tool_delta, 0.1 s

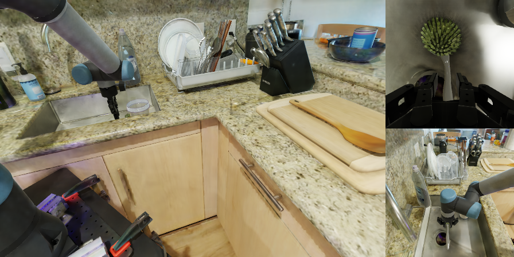R -418 445 859, 0 100 0, 29 0 -96, 30. Camera 509, -3 54 84, 100 6 0

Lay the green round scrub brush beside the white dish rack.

R501500512500500494499
